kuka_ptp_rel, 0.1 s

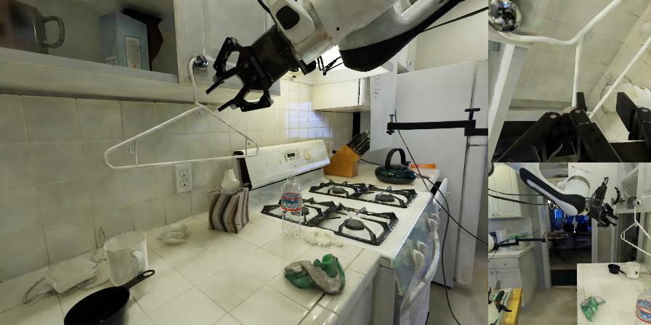R joints -18 -1 15 -117 -117 180 9, 685 43 410, 89 -4 -45, -44 -29 -85, 38. Camera 428 433 352, 46 -88 -16, -89 -46 -3

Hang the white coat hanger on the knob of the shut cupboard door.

PTP_REL {A1 0.01, A2 0.10, A3 0.00, A4 0.08, A5 0.25, A6 -0.01, A7 -0.29}
GRIP(37.0)
